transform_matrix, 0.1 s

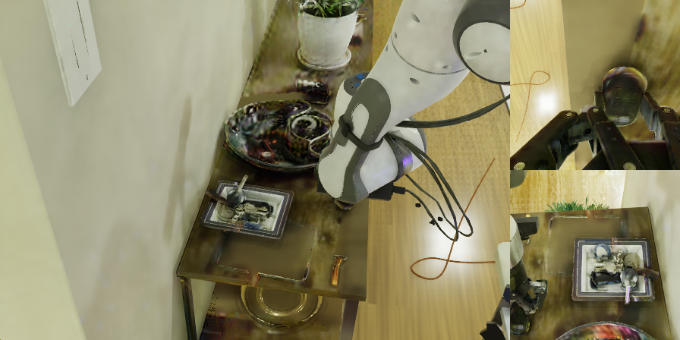R 414 -431 15, 1 -31 -95, 100 1 1, 39. Camera 448 501 803, 13 -77 -62, -99 -17 0
matrix: -0.006 1.000 0.010 0.414 0.951 0.008 -0.310 -0.431 -0.310 0.008 -0.951 0.015; gripper: 0.039

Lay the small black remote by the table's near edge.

matrix: -0.005 1.000 0.007 0.412 0.951 0.007 -0.311 -0.431 -0.311 0.005 -0.951 0.016; gripper: 0.006
